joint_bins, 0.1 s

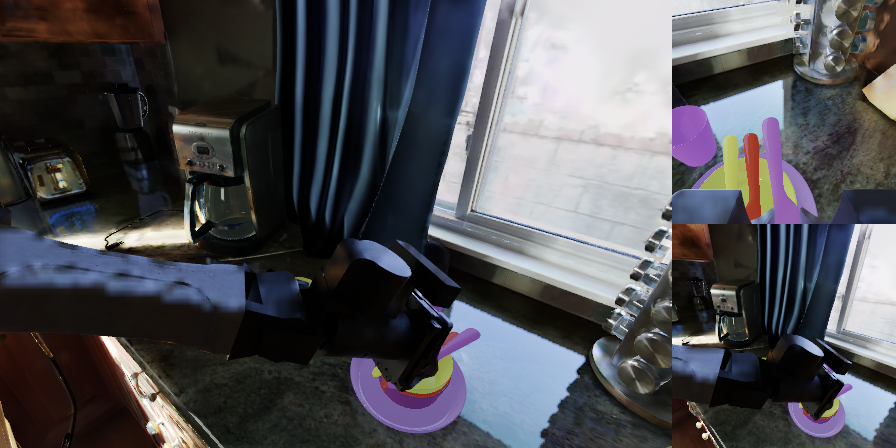R joints -35 104 82 -6 -7 -4, 442 -286 115, 79 -39 -47, -44 -90 0, 19. Camera 131 -381 490, 68 56 -47, 64 -77 2

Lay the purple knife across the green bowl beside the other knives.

128 128 126 130 128 128 0
